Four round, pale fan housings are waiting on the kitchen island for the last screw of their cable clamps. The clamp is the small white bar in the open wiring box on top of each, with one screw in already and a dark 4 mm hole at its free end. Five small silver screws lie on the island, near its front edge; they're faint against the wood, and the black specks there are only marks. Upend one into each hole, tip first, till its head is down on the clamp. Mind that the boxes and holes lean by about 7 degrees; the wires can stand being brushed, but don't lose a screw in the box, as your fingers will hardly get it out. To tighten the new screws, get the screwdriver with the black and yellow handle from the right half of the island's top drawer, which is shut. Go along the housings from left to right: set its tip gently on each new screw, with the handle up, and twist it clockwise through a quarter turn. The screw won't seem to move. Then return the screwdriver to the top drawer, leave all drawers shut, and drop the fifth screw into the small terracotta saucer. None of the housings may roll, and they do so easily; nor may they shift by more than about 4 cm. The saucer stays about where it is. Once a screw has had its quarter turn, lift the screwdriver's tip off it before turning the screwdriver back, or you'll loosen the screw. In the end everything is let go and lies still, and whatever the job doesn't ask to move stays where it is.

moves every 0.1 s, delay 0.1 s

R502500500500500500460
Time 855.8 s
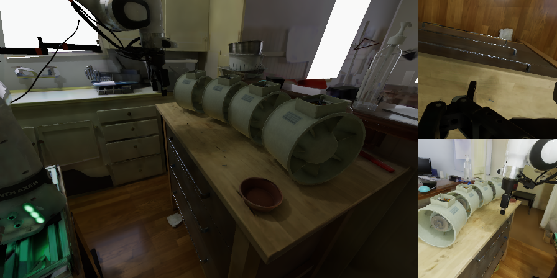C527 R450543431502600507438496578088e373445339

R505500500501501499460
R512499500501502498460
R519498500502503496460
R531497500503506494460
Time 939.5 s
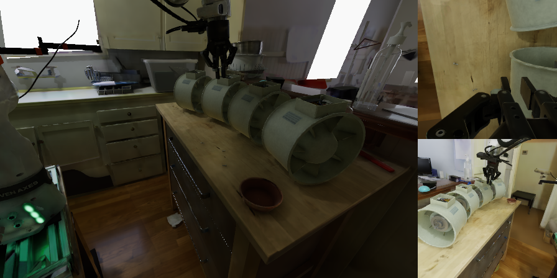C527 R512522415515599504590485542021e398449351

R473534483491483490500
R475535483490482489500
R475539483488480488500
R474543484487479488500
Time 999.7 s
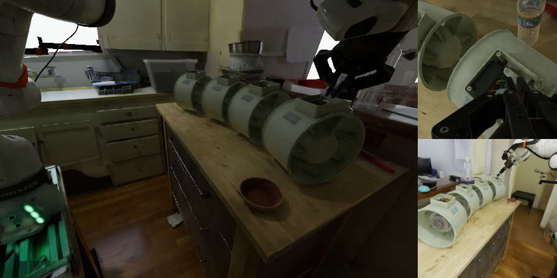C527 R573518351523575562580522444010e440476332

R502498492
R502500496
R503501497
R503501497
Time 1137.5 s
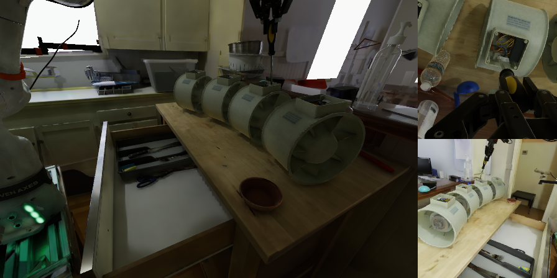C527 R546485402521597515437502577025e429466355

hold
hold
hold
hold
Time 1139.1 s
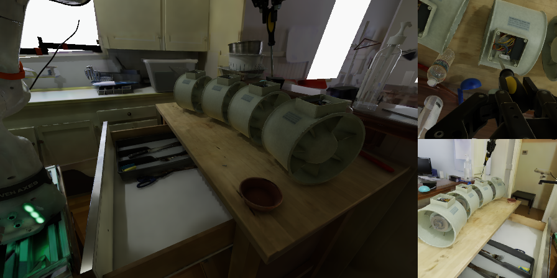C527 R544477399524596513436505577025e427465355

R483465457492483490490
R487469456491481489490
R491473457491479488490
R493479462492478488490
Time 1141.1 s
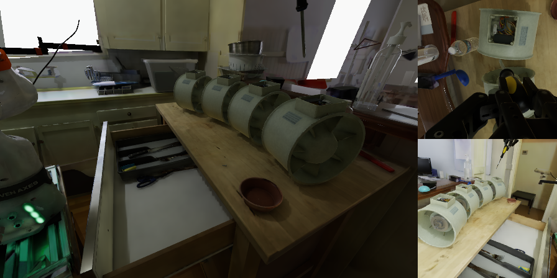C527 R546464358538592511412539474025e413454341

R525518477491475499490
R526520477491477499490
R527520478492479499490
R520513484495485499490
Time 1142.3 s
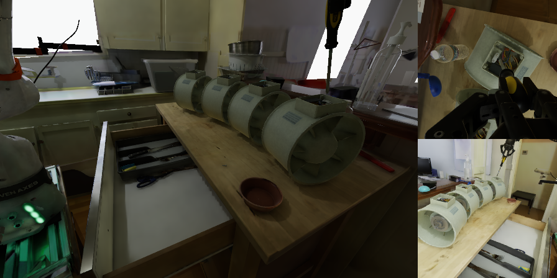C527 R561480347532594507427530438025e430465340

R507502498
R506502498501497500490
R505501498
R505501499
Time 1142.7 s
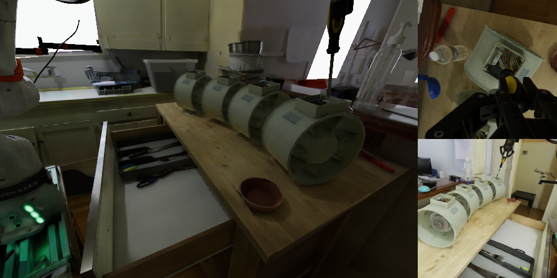C527 R563482347532595507427529438025e432467340

R505501499
R504499499
R503497499
R502495499
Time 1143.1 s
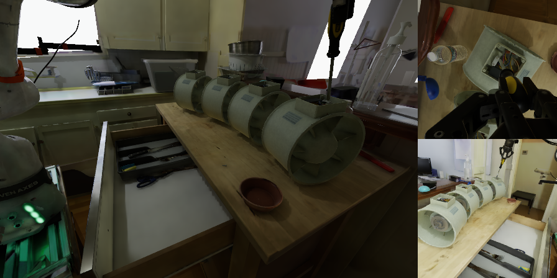C527 R564484347531595507427528438025e434469340

R502495499
R501496499
R501497499
R501498500
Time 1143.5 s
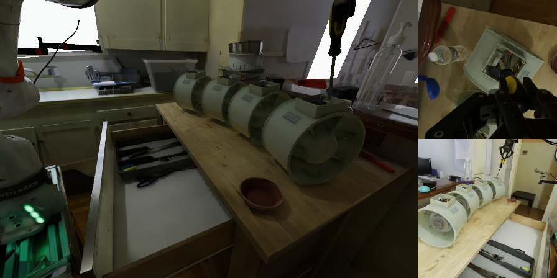C527 R564483347531595507428529437025e434469340

R501498501
R501498502
R501499503
R501499502
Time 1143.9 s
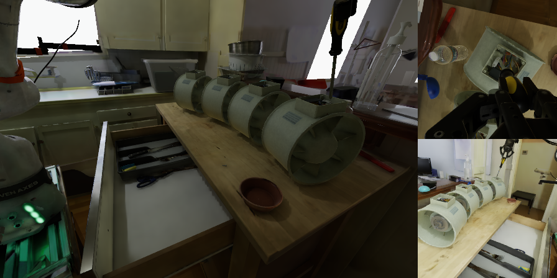C527 R564483347532595508429529436025e434469339

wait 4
R501501500e499499500
R502502500e498498500
R502503500e498498500
R502503500e498498500
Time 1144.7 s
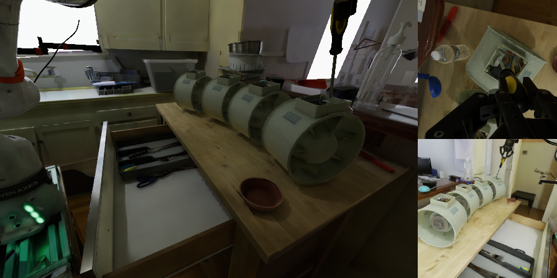C527 R564483347532594509429530437025e434469339

R502503500
R502503500e498498500
R502503500e498498500
R502502500e498498500
R501502500
Re497497500
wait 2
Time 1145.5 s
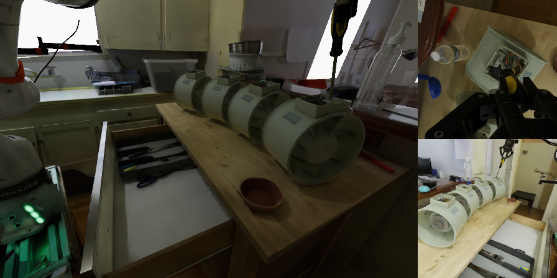C527 R565483347532594509429530437025e434469339

hold
R500501500e497497500
R501504500e499499500
R501505500e500500500
R500505500e499499500
R499504500
R498503500
R498502500
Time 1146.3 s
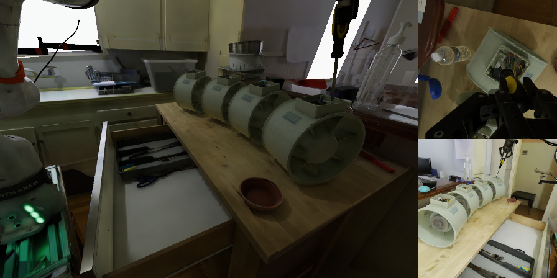C527 R566484347533594509429530437025e434469339

R498502500
R498502500
R497501500
R497501500
R497501500
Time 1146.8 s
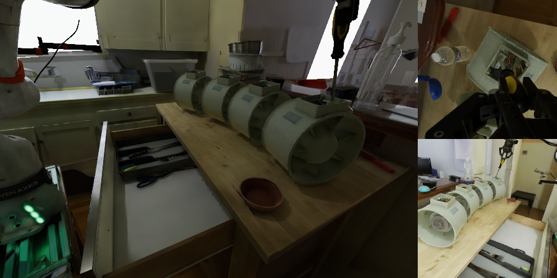C527 R566484347533594509429531437025e434469339

R497501500
R497501500
R498501500
hold
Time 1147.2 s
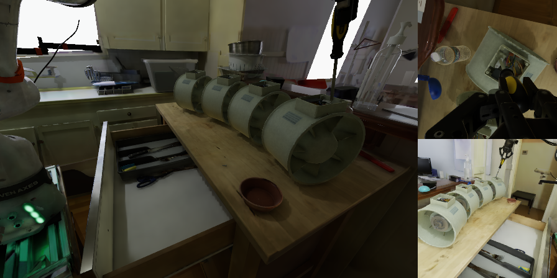C527 R565484347533594509429531437025e434468339

hold
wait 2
R500500499501503501490e503503500
R499501499503510502490e502502500
R499501498507520503490e502502500
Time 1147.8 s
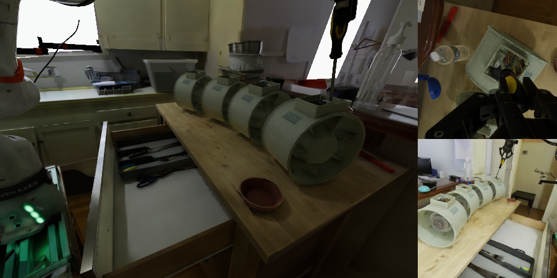C527 R565484347532594509428530437025e433468339

R498501498510529504490e501501500
R497502498511533504490e501501500
R497502499510532504490e500500500
R497501499508526504490e500500500
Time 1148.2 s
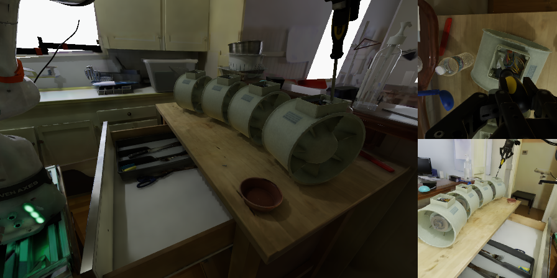C527 R565485347532594509414533460025e433468339

R498501499505517503490e501501500
R498501499503509502490
R498501500501505501490
R498501500501504501490
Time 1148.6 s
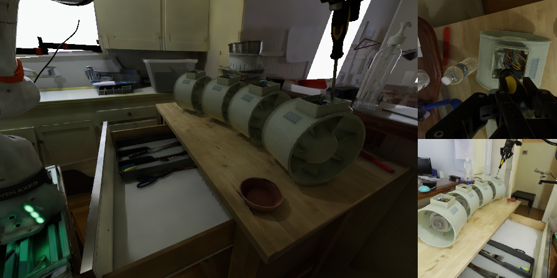C527 R565485347532594509409533476025e433468339

R498500500501503501490
R499500500501503501490
hold
hold
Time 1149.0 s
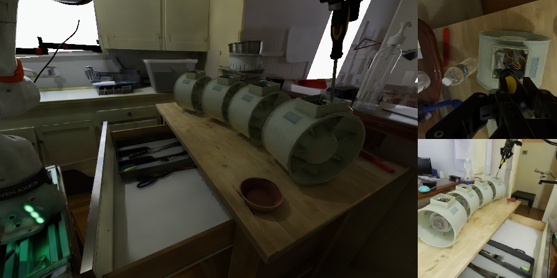C527 R564485346532594509408533478025e433468339

hold
hold
hold
R499500500500503501490e502502500
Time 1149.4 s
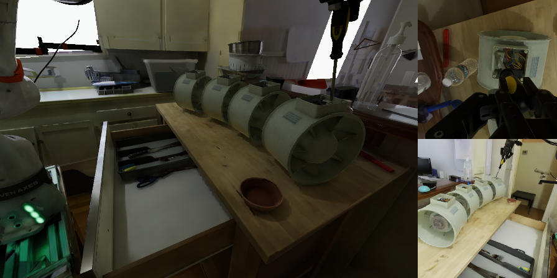C527 R564485346531595509408533479025e433468339

R499500500503510502490e501501500
R499501500506519503490e501501500
R499501499508527503490e500500501
R499501499509531503490e500500501
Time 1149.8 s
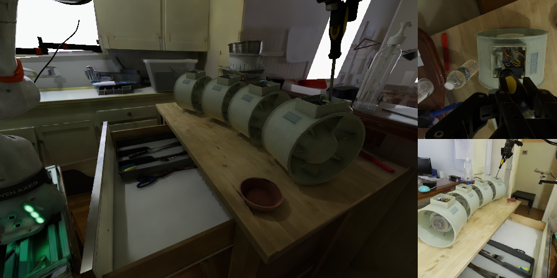C527 R563485347530595509405531492025e433468339

R500502499509530503490e500500500
R500501499507523502490e500500500
R500501499504514501490e500500500
R500501499502507501490
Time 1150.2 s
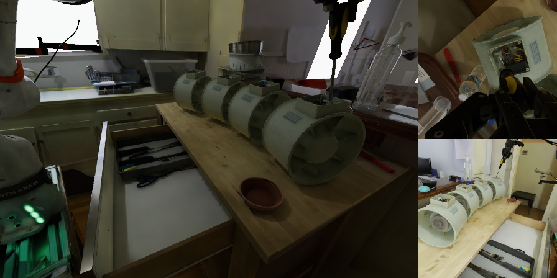C527 R563485347530595509406527521025e433468339

R500501499501503500490
hold
hold
hold
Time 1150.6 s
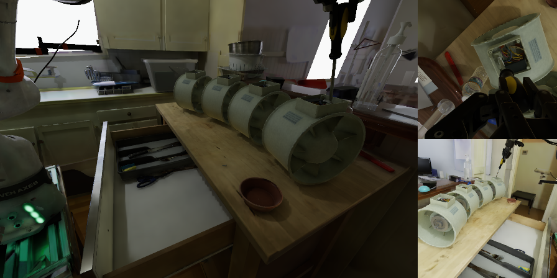C527 R563485347530595509407527525025e433468339

R500501499500503500490e500500500
R500501500503510501490e500500500
R499501500506519502490e500500500
R498501501508527503490e500500501
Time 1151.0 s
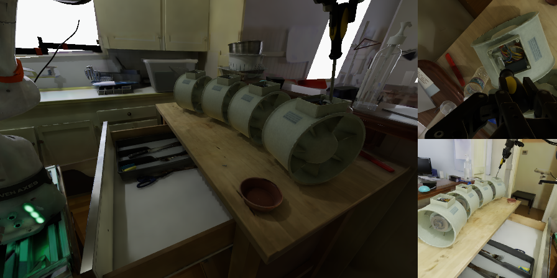C527 R563485347530595509409525532025e433468338

R497501502509531504490e500500501
R497501502509530504490e500500501
R497501502507523503490e500500501
R497500501504513502490e500500501
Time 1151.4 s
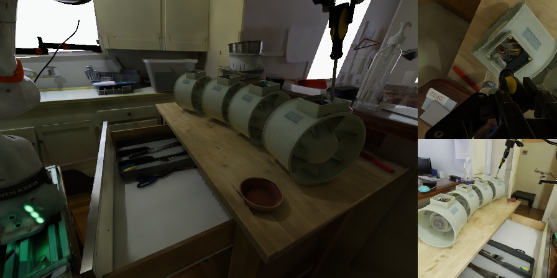C527 R563486347529595509421518559025e433468339

R498500501502506501490
R498500501
R498500501
R498500501
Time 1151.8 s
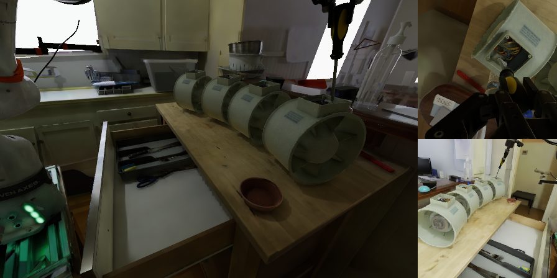C527 R563486347529595509426516566025e433468339

R498500501
R498500501
hold
hold
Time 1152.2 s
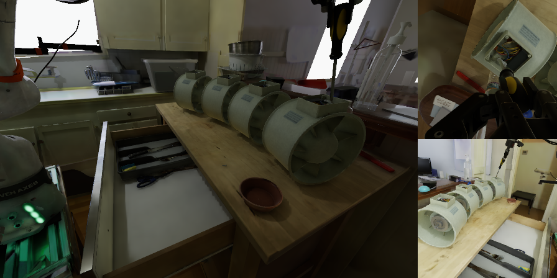C527 R562486347529595510427515566025e432467339

hold
hold
R501500501
hold
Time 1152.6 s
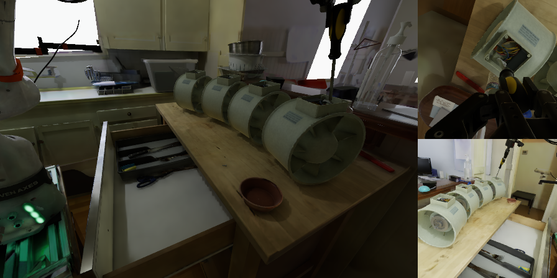C527 R562486347528595509427515566025e432467339

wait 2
R502500500500503500490e503503500
R501500501503510501490e503503501
R500500502506520502490e502502501
R500500503508528503490e501501501
R499500503509532504490e501501501
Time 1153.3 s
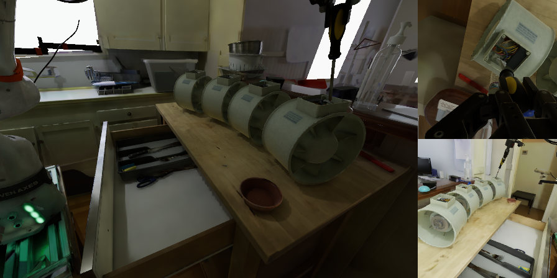C527 R562486348528595510434512575025e432467339

R499500502509531504490e500500500
R499498501507524502490e500500500
R499498499504515501490e500500500
R500497499502508501490
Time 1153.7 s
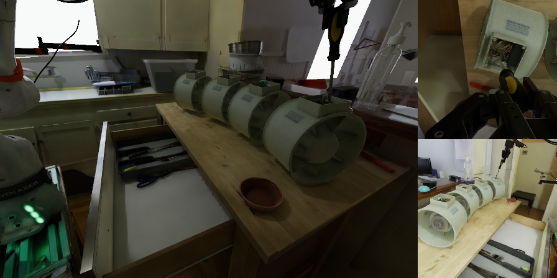C527 R561487349527596510457503590025e432467339

R500495499501505500490
R500494499501503499490
R500494499
R501494499
